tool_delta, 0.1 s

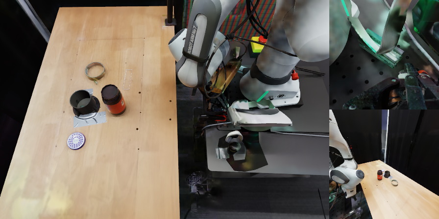R 228 723 343, 59 69 -42, -57 -1 -82, 0. Camera 747, -1 90 44, 100 1 0

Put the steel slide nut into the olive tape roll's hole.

R495498509502497499501
